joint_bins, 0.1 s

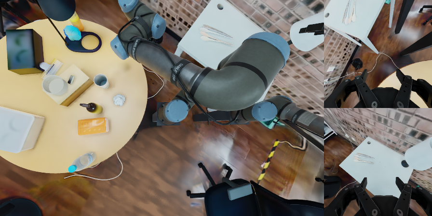R joints -73 -53 -112 -78 83 15, 371 -335 423, 48 0 -88, 0 -100 0, 88. L joints -43 -88 -119 -74 73 149, 417 412 156, 9 -35 -93, -98 15 -15, 87. Camera -64 464 880, 12 -16 -98, -1 -99 16

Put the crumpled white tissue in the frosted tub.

128 128 128 128 128 128 255 139 134 122 129 134 137 254
